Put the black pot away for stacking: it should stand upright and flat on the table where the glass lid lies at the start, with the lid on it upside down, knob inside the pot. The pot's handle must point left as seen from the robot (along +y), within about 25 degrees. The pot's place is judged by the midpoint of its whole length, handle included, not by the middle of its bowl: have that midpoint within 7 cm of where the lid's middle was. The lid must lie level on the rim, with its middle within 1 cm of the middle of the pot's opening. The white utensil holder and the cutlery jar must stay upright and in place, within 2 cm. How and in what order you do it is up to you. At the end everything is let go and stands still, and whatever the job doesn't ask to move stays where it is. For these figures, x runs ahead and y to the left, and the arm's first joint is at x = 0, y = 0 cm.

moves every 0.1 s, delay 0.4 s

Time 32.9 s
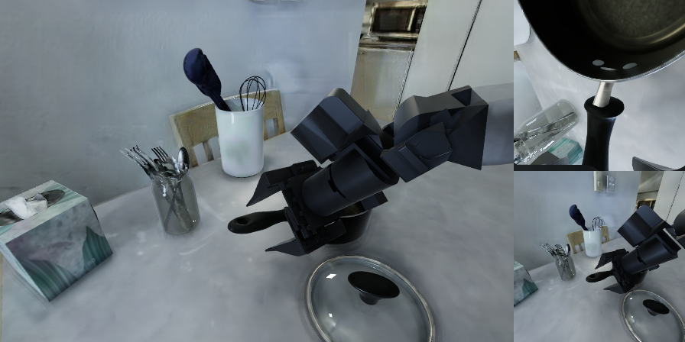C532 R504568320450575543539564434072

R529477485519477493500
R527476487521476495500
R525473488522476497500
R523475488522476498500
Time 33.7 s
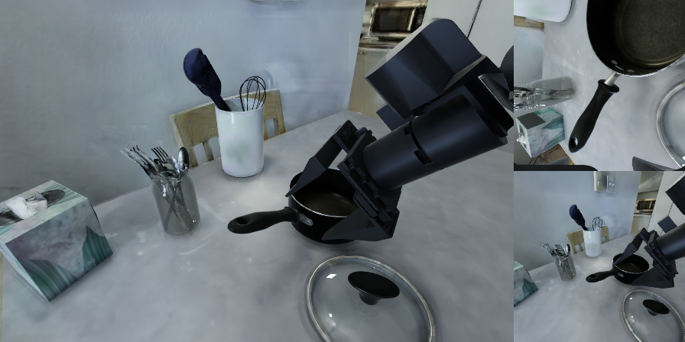C532 R520558311446572544565569468072

R520486489524476498500
R520485489524476498500
R520485488524477498500
R519486487524477498500
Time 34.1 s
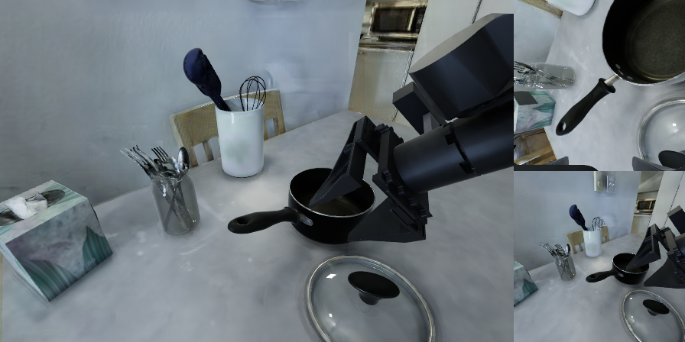C532 R528559308440566545574568498072

R519487486525477498500
R519489485525477498500
R519489485525477497500
R519490486525478497500
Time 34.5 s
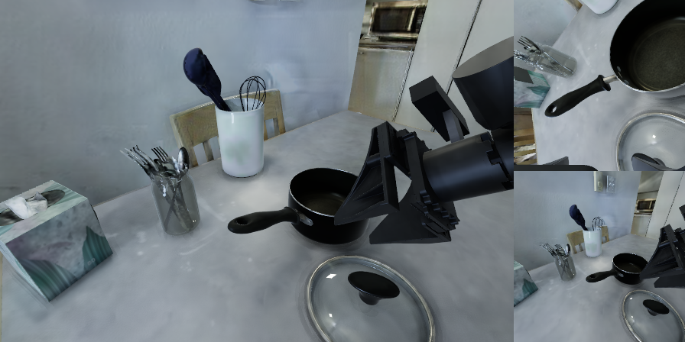C532 R535560306435561546575561525072

R519491487526479497500
R518497487526479497500
R518502487526479497500
R517506489527480497500
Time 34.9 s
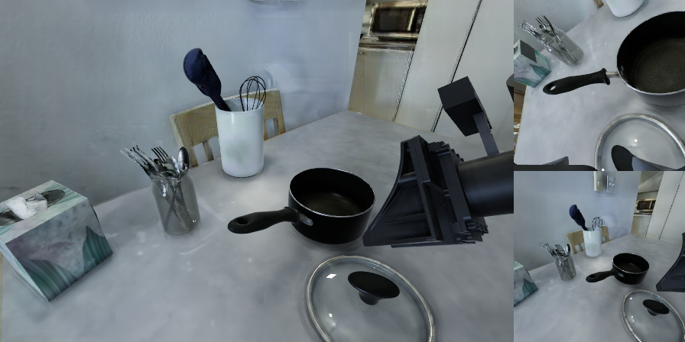C532 R542561302430555545571548551072

R515507490526481498500
R509499493521485500500
R505494494519487501500
R503491496517488503500
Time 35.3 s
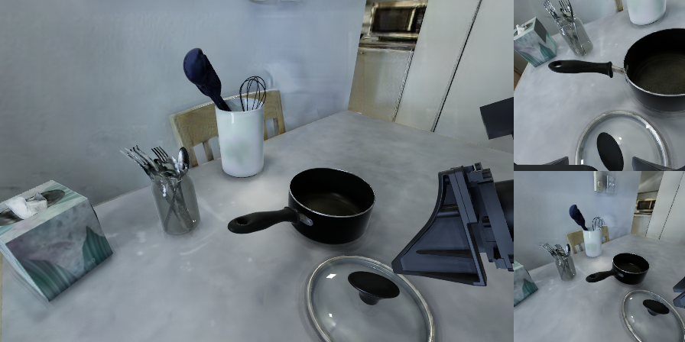C532 R548566299426551544563531571072

R505493495516489502500
R507496495514490501500
R505493495511492501500
R504492495510493502500
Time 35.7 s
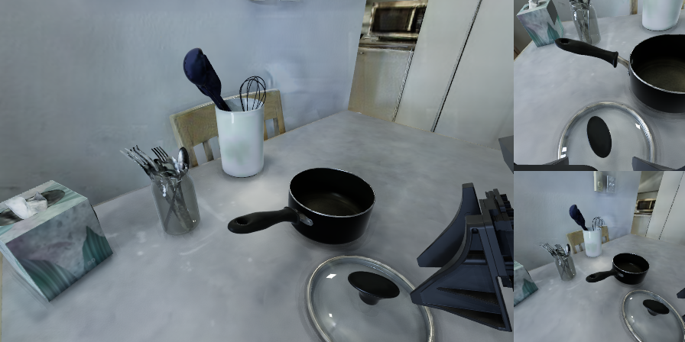C532 R551571297423547543556517581072

R504493495510493502500
R506496495510493501500
R506498495510493500500
R505496496508494500500
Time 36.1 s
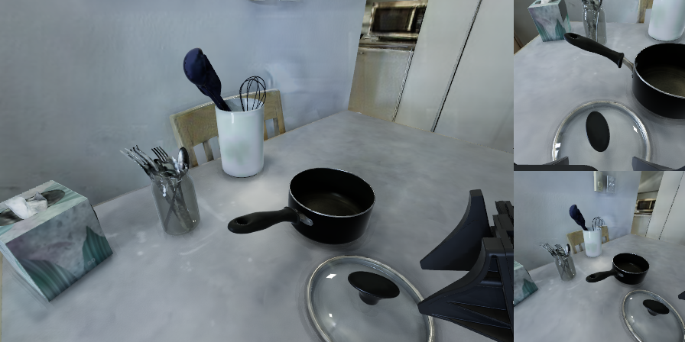C532 R553573296421544543551508586072

R503495496506495501500
R503495497504496501500
R503496497503496500500
R503497496503496500500
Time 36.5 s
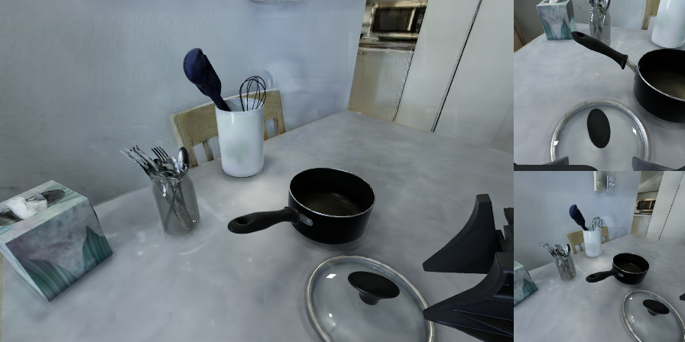C532 R554573295419540542547501588072

R504497496502497500500
R503497497502497500500
R501495497
R499494498
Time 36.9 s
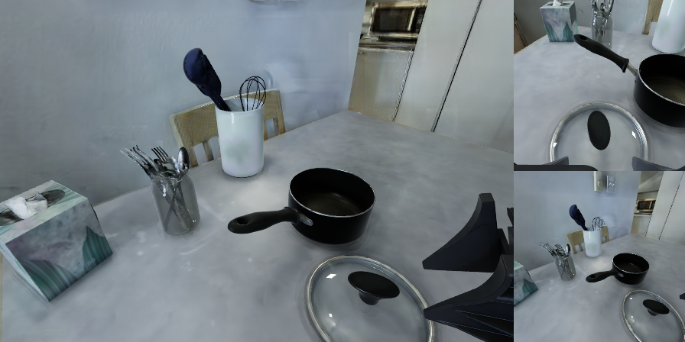C532 R554573295418539542546500589072

R500497499
R500500499
hold
hold
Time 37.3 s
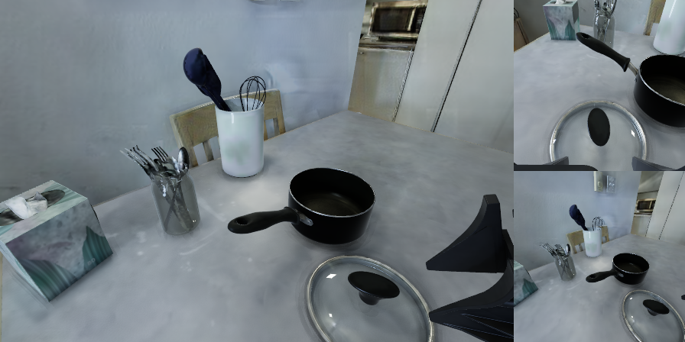C532 R554572295417538541544498590072

hold
R491508504501501502500
R482515509502501505500
R474522513504501508500
R471525514504501508500
R474511513504501508500
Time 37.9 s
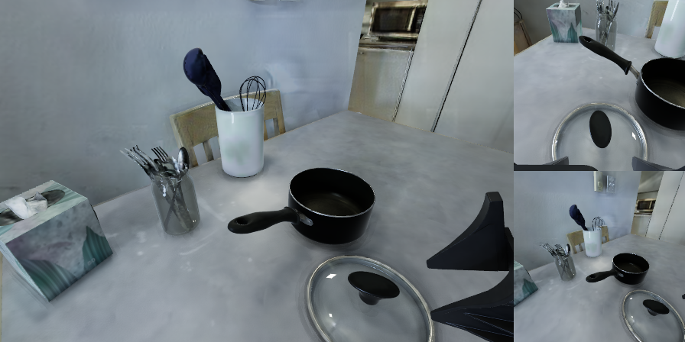C532 R554572295417537541543498590072

R471496515505501511500
R470488516505501512500
R472493516504501510500
R482499512503501506500
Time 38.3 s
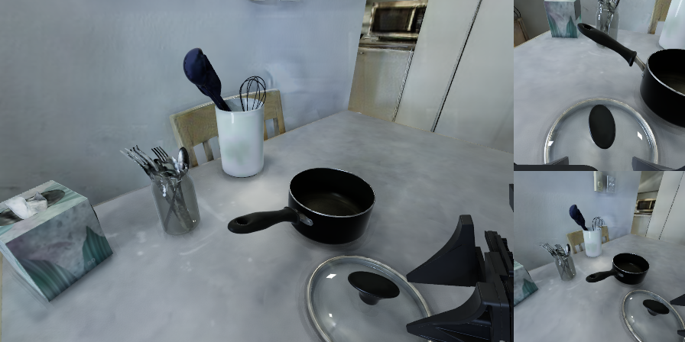C532 R550584296416536541543498590072

R485502510502500503500
R486502509
R484502510
R486503510501501502500
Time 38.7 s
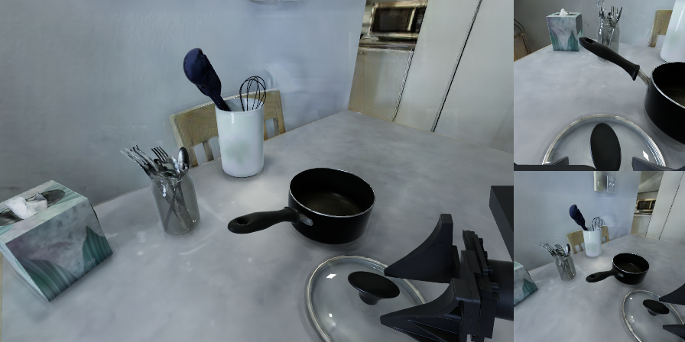C532 R543581298413526542543498590072

R487505511
R488506511
R489506511
R491504510
